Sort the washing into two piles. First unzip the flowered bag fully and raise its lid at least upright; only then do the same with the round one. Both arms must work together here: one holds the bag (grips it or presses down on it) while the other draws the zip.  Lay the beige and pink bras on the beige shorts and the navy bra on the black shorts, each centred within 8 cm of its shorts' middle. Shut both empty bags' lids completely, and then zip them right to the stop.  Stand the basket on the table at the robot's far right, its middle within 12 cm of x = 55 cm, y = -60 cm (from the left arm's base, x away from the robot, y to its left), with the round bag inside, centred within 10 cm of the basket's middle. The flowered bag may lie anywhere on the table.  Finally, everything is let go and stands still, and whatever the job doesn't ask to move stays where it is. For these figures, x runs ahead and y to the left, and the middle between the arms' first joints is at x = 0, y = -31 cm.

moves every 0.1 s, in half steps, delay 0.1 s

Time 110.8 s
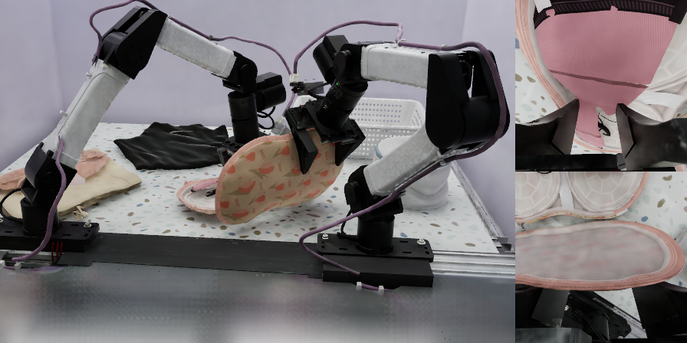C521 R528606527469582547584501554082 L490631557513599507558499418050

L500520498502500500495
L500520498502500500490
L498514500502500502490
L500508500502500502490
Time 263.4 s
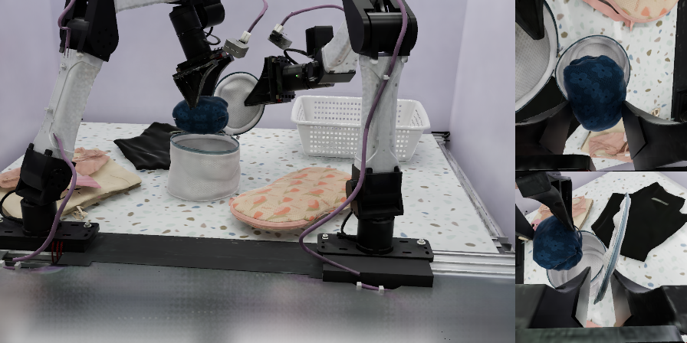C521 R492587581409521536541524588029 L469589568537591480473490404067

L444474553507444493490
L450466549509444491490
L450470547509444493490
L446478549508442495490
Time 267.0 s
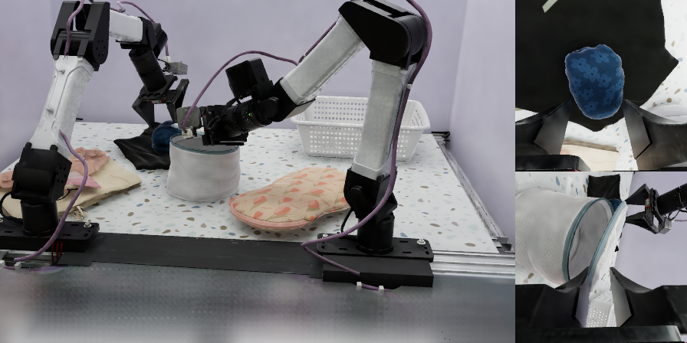C521 R474602557435545561481412544029 L440614620530590532590483461073

R532502477527506488500 L496420450479472494486
R545494462522506494500 L497432438469466491475
R550484451516506499500 L500440432465464489485
R558488477497504494500 L502448426461464487475
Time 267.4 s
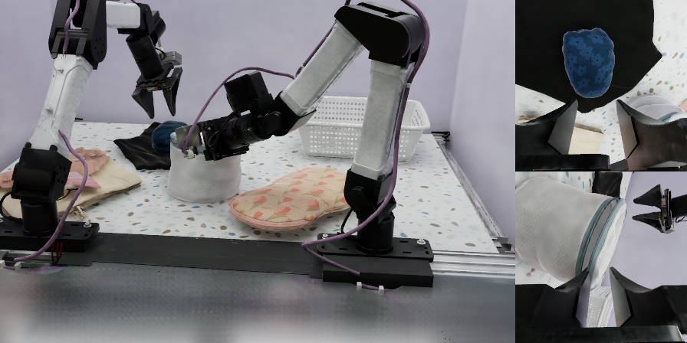C521 R476605553437543565475410535029 L440607614529592526594478474050

R561492507481504488500 L503450423459464488485
R563502531466502481500 L505450423459462486477
R561508537458498478500 L507452423459462486487
R551512528452492476506 L509456421457462486482
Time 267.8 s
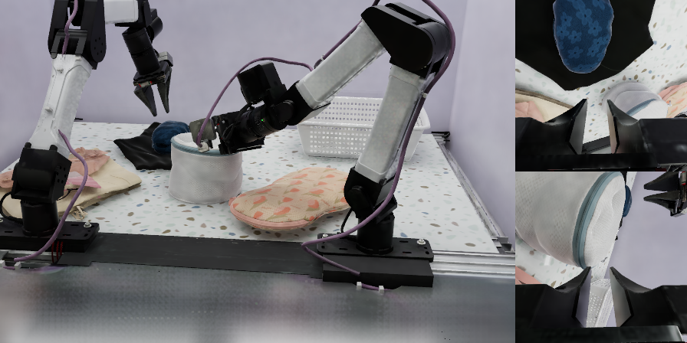C521 R484602555442550564472414542029 L441603605530594513595470495023

R548522516450486476506 L511454419457464486490
R541528510446484475506 L515452416459464486489
R537540509443484473500 L519452414459464486500
R527542508441482473500 L520456408457462486492
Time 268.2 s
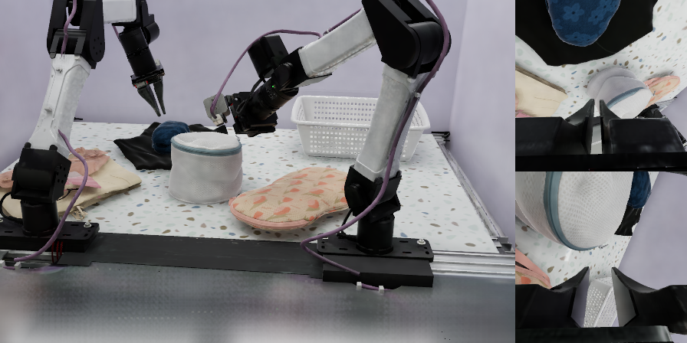C521 R491600563445564553467424556035 L442602597534594501593467515007

R521538506443484473500 L524460408457462486500
R513534507444484475500 L526466407455462486500
R508532505444486475500 L530468409456462484500
R501532506442486475500 L532470411456464484500
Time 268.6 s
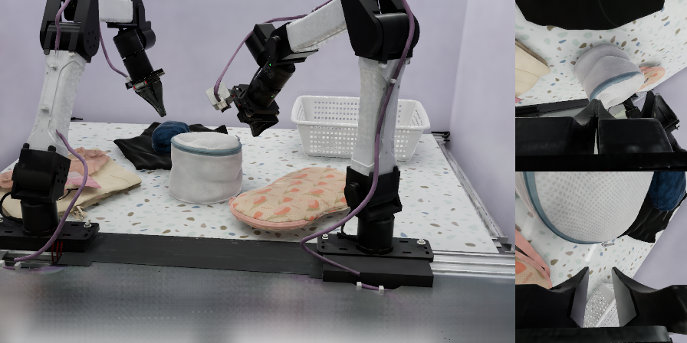C521 R493603571452582531455447572035 L445599584540591487586468540000

R500530502444488477500 L533470415459464486500
R503526488454490480500 L529470441471472486500
R506524481456490482500 L521472466483482489500
R506520479456492482500 L515474483493490493500
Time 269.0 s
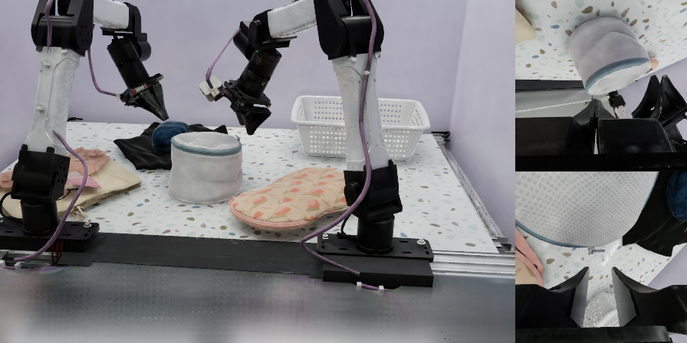C521 R490606577459590511448467579035 L448598573547585477576474559000

R501514490458492484500 L511478489497496494500
R507516483467494487500 L507478485
R514516473467496487500 L505478486
R516510471471496488500 L505480484
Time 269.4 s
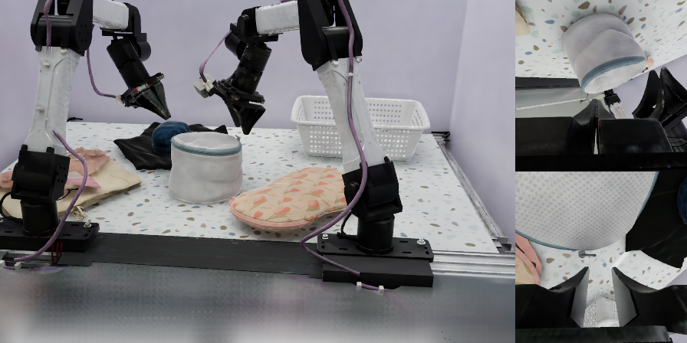C521 R488607580464593498445480581035 L449598574549584477574473562000

R507506483473496490500 L505482484
R507510485473496488500 L503486486
R509512483471496488500 L503494490
R510512481471496488500 L501500492
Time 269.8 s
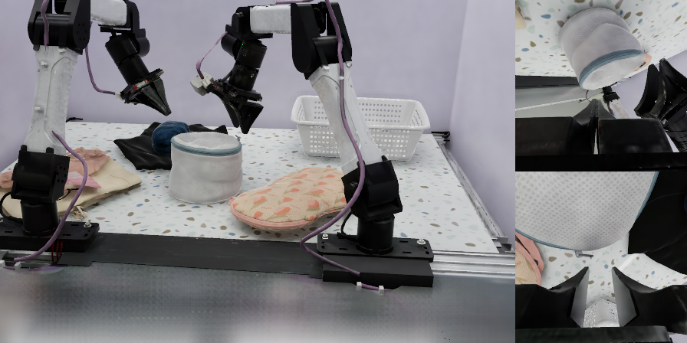C521 R486607582467594492443487581035 L449595573551583479573471562000

R514510473475496490500 L501502494
R517506468477498492500 L500504496
R519504464481498494500
R516502471486498495500 L500504500
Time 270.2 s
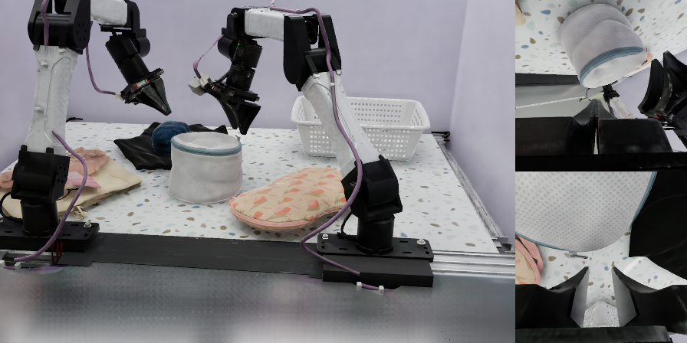C521 R486608583470594486442494582035 L449595572551583478573472562000

R514504475488498497500
R512504477488498497500
R510504479490498497500
R507504485492500499500
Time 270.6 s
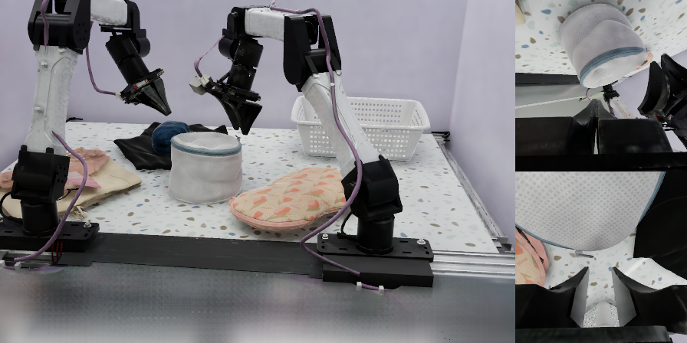C521 R487608581471594483442496581035 L449595572551583477573472562000

R503504492
R502504496
hold
hold
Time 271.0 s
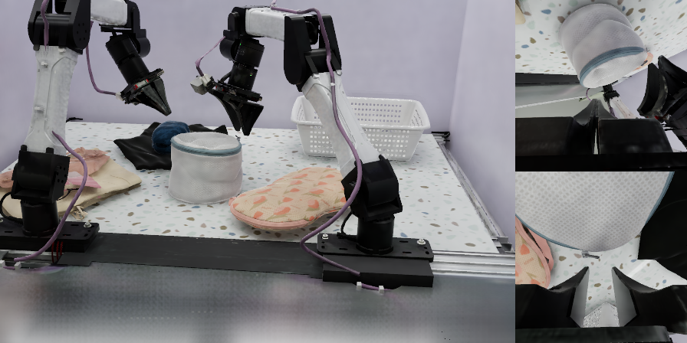C521 R488608580471594480442499581035 L449595572551583477573472562000

hold
hold
hold
R498496504
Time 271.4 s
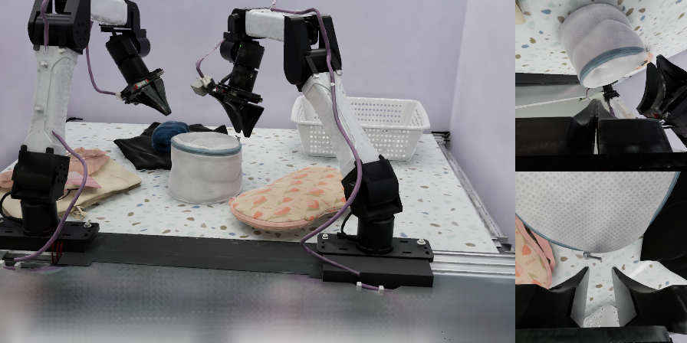C521 R488609579472594479442501581035 L449595572551583477573472562000

R498496504
R498496504
R498496504
R500498498502496500500
R501502492500494498500
R503504488500490498500
R497502486500492498500
R493496487502494500500
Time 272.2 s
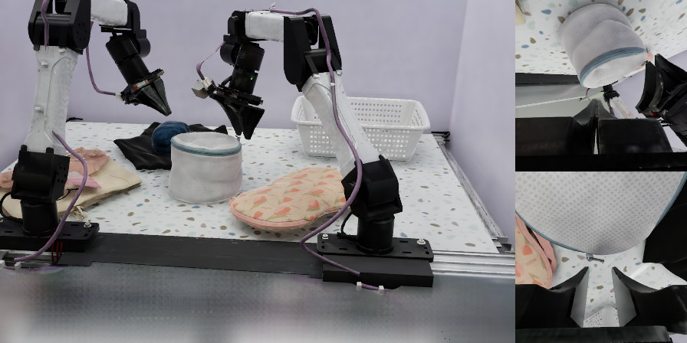C521 R488611578473593477441503580035 L449595572551583477573472562000

R491488493504496502500
R494486497506498501500
R492480499506498501500
R492478499506498501500
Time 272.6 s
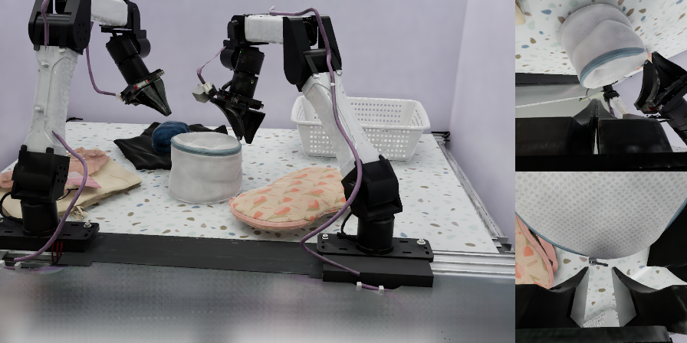C521 R489612577474593475440504580035 L449595572551583477573472562000

R492476499506498501500
R492476499508498503500
R492476499508498503500
R494478499506498501500
R498486500
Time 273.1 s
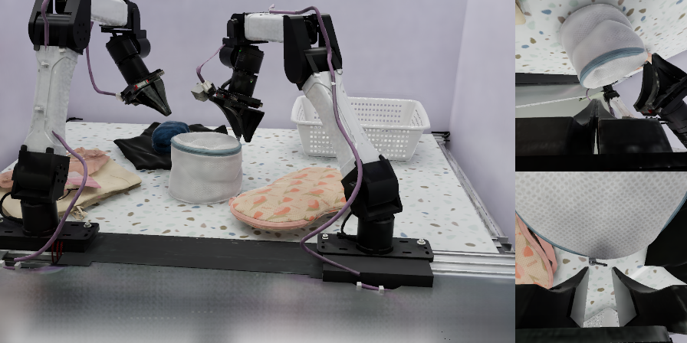C521 R488610577473593477439502580035 L449595572551583477573472562000

hold
R502504504
R502504504
R502504504
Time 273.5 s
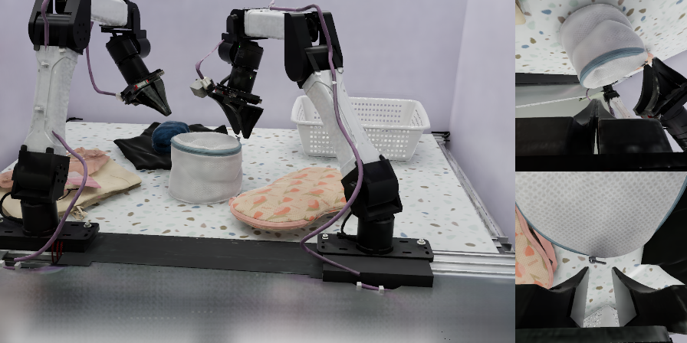C521 R487609577472594478439500579035 L449595572551583477573472562000

R502506502
R502508502
R504510500
R504510498
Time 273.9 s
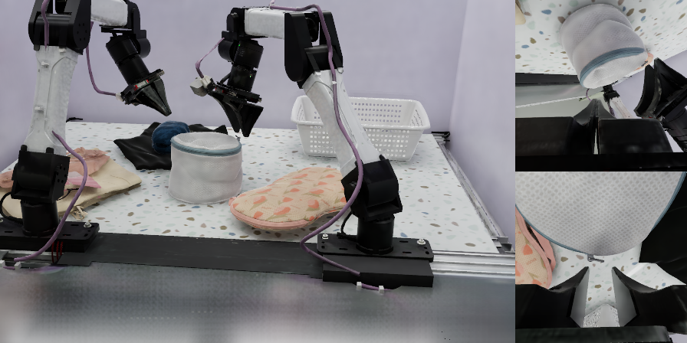C521 R487608578472594480439499579035 L449595572551583477573472562000

R504514496
R504514496
R503516494
R503518490
R503520488
R503520486
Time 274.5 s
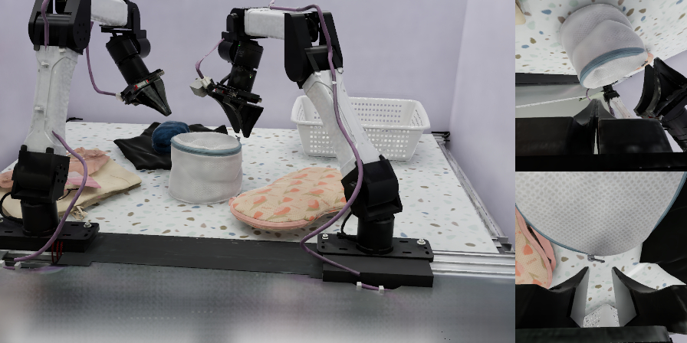C521 R488609577473594478439501579035 L449595572551583477573472562000

R497510492
R494498501504500504500
R492486505508500505500
R492482503508500505500
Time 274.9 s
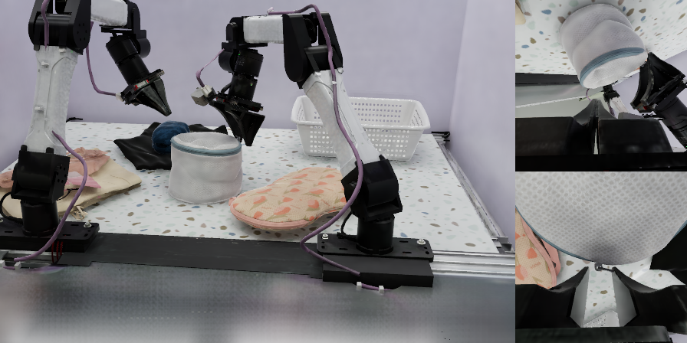C521 R489613575475594475439505579035 L449595572551583477573472562000

R494484503506500505500
R494480501506500503500
R494478501506500505500
R494478501506500503500
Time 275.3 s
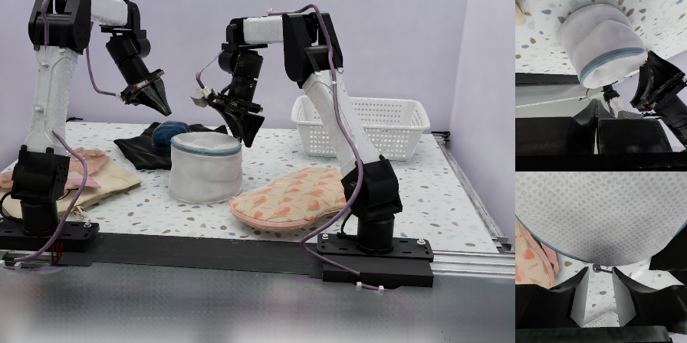C521 R489614575475594476439504579035 L449595572551583477573472562000

R496484500
R498494500
R498502500
R500506500
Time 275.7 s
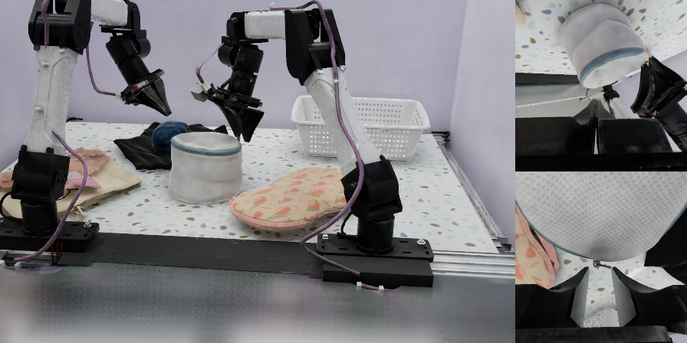C521 R488611575473594478439501579035 L449595572551583477573472562000

R500506500
R500506500
R500506500
R500504500
R500504500
R500504500
R500504500
R500504500
R496500504
R495496508
R495496508
R498504502
R503512494494500497500
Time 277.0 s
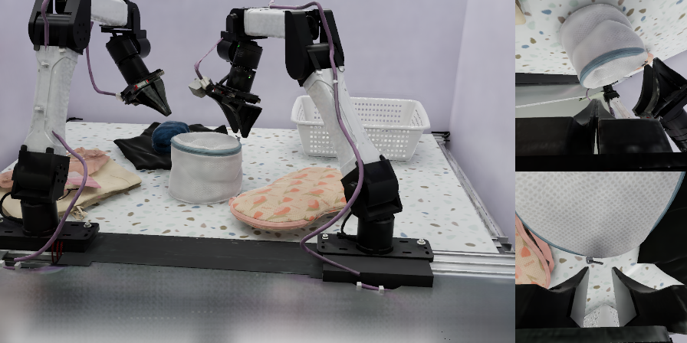C521 R486608577471594481439497579035 L449595572551583477573472562000

R503514494494500497500
R504512496494500497500
R504510496
R502506498
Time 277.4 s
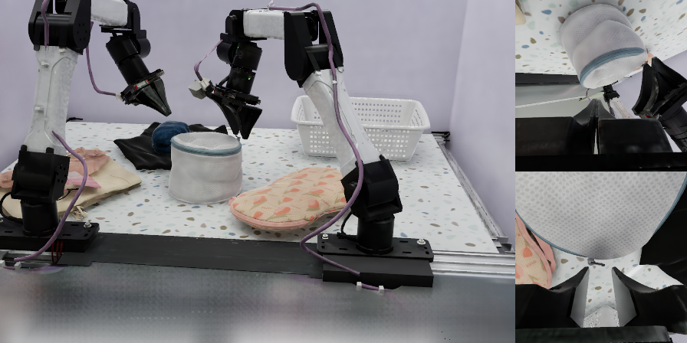C521 R487609577472594480439499579035 L449595572551583477573472562000

hold
hold
hold
hold
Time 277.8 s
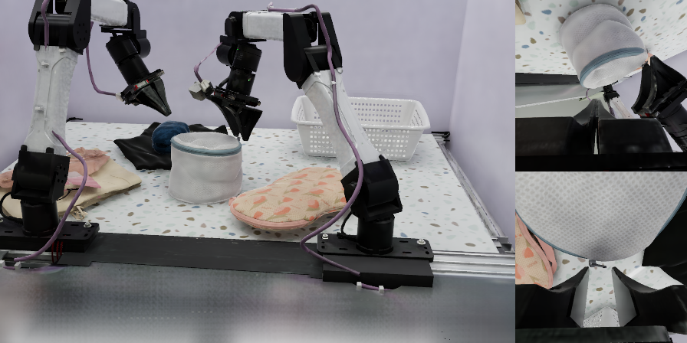C521 R487610576473594478439501579035 L449595572551583477573472562000

R500498502500500502464
R500498502500500502464
R500498502500500502477
R500498502500500502487
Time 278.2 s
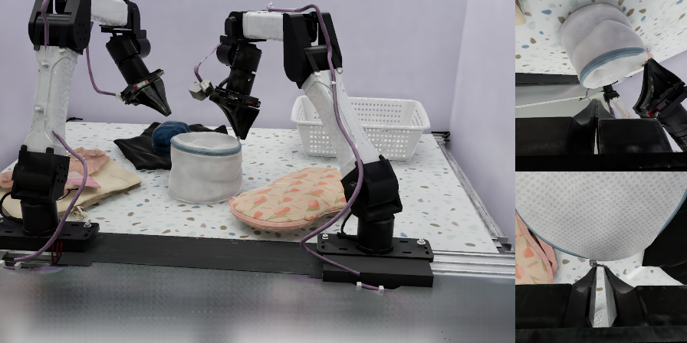C521 R487610576473594478439501579013 L449595572551583477573472562000

R500498502500500502487
R500498502500500502487
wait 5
R496498498
hold
hold
hold
L518516500
L536534499
L550548496
L552558493
L542554496
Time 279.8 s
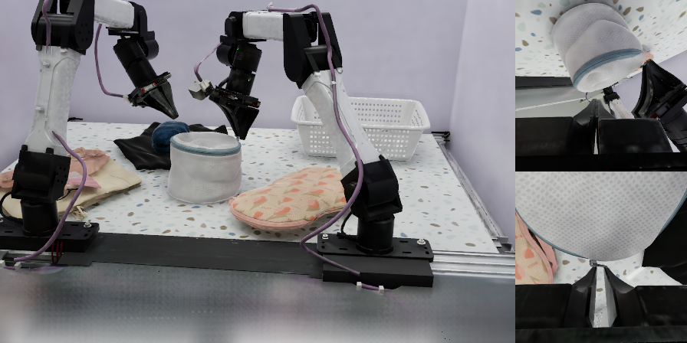C521 R487610576473594478439501579013 L454598571550583477575472560000

L528550504
L518544504
L514540501
L512538497
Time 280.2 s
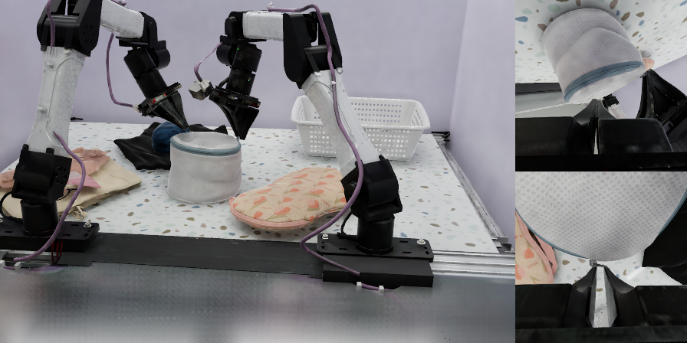C521 R487610576473594478439501579013 L459603571550584478574472561000

L506534497496498502500
L500534496496498504500
L494534497497498506500
L492536495497500508500
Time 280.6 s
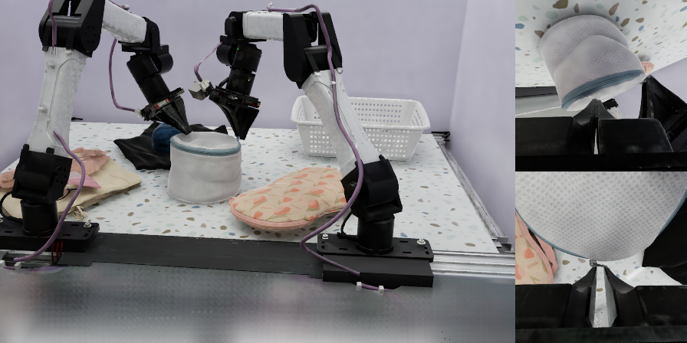C521 R487610576473594478439501579013 L460606572550584478574472561000

L492530495497500506500
L492530495497500506500
L492530495497500506500
L492530495497500506500
L492530495497500506500
L494528495497500506500
L494524495497500506500
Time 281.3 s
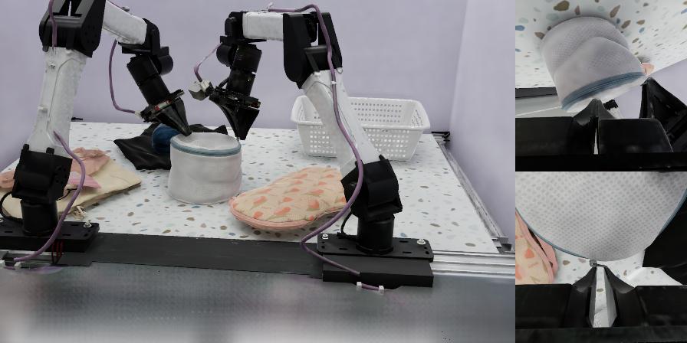C521 R487610576473594477439501579013 L460607572550584478574472562000

L494524495497500506500
L494524495497500506500
L492524495497500506500
L492524495499502506500
L492524495499502506500
L492524495499502506500
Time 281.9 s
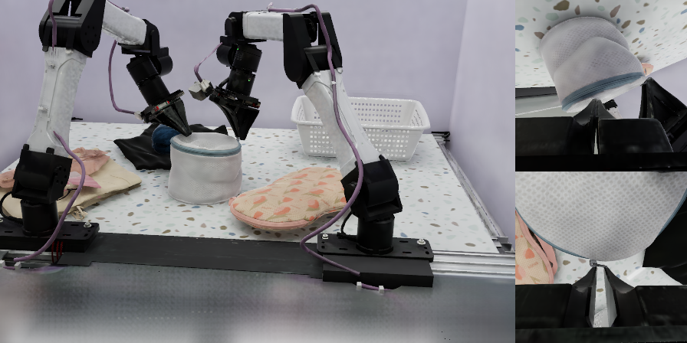C521 R487610576473594477439501579013 L460607572551583478573472562000

L492524495499502506500
L492524495499502508500
L492524495499502508500
R507498491502516500505 L490528499501502508505
R514496481502532500500 L486532503501502510500
R518496472502548500500 L486532503501502510500
R514494473502556500500 L484532503503502512500
R510494475502560498500 L482532506503500512500
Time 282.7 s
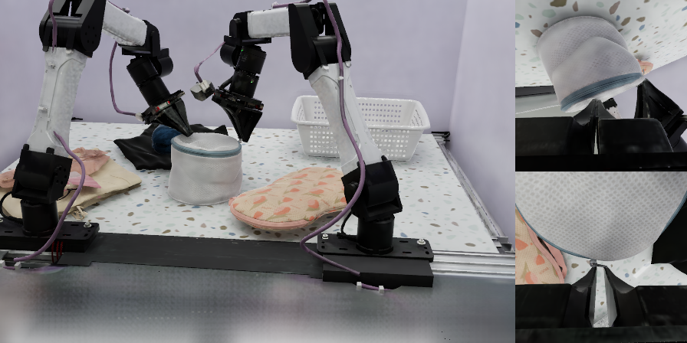C521 R489610572470593481449501586014 L461607571552582477573472563000

R508492477502562498500 L481532508503500514500
R506492477502564498500 L481532508503500514500
R504490478504564498500 L481532508503500514500
R500490476504566496500 L481532508503500514500
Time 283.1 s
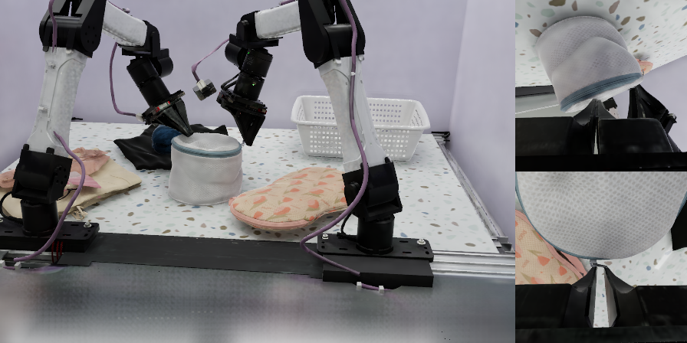C521 R491610567466593487471503596014 L461607571552582477573471563000

R498490478506566495500 L481532508503500514500
R494490480506566495500 L481532508505500514500
R493490485508568495500 L481532508505500514500
R491488489508570495500 L479532508505500514500
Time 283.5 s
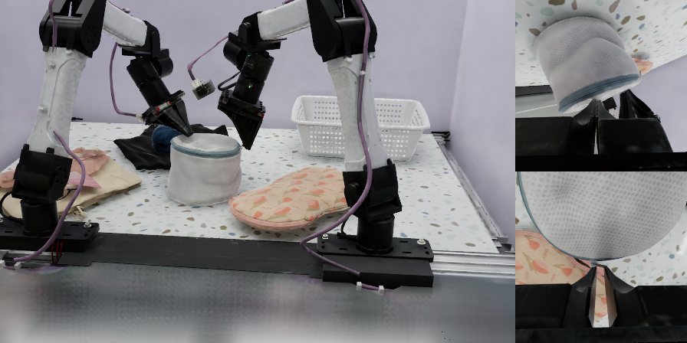C521 R490609559465594496500505600014 L461607571553582476572471563000

R489488491508570495500 L479532508505500516500
R486488495510572495500 L479532510505500516500
R484490497510572497500 L479532510505500516500
R482490500512572497500 L479532510505502516500
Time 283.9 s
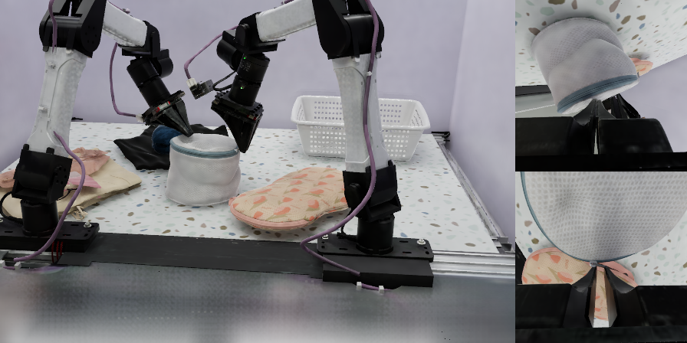C521 R488609553467594503527507596014 L461607571553582476572472563000

R480490504512572497500 L479532510505502516500
R478490506514574497500 L479532510505502516500
R477490508514574495500 L479532510505502516500
R475490512516576497500 L479532510505502516500
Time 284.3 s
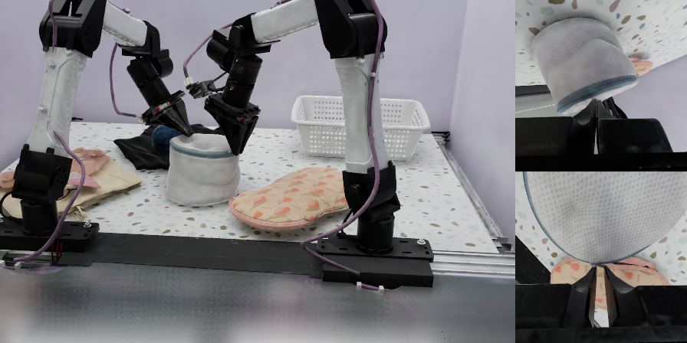C521 R485608549470595509549507587014 L461607571553582476572472563000

R475490516516576495500 L479532510505502516500
R473490518516576495500 L479532510505502516500
R474490522518576494500 L479532510505502516500
R472488527518576494500 L479532510505500516500
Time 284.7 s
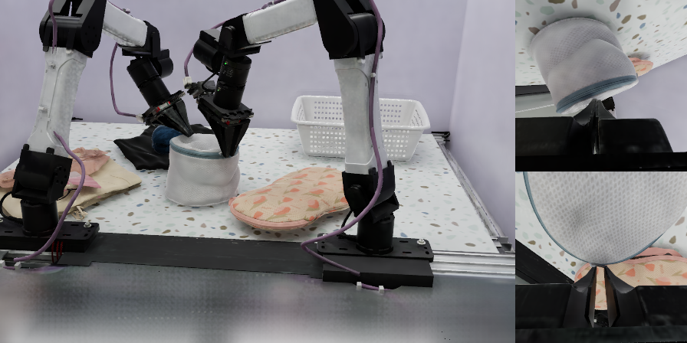C521 R481608545476596517574507567014 L461607571553582476572472563000

R473490530515576493500 L479532510505500516500
R473492532515578491500 L479532510505500516500
R473494534515578491500 L477534510505502516500
R471496537517578490500 L477534510505502516500
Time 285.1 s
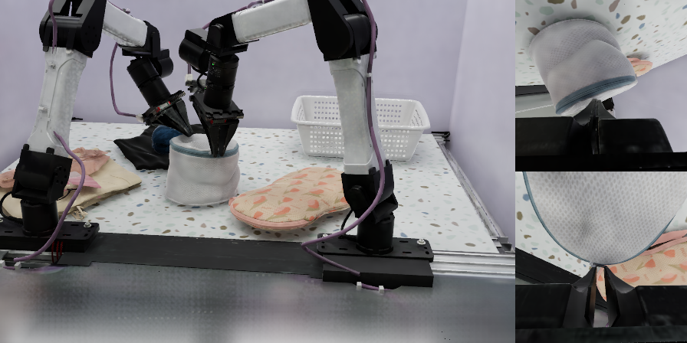C521 R476607542483596522590506544014 L461607571553582476572472563000

R473496538517578490500 L477532508505502516500
R474496542517578488500 L477532508505502516500
R474498544519576488500 L477532508505502516500
R476498546519576488500 L477532508505502516500
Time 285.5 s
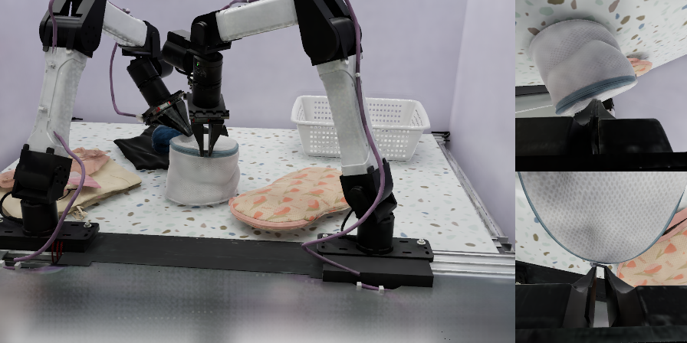C521 R471606542492597524599504516014 L461607571553582477572471563000

R476500548521576488500 L479532508505502516500
R488500547521558488500 L479532508505502516500
R490500549521554488500 L478532506505502516500
R494502549521550488500 L478532506505502516500
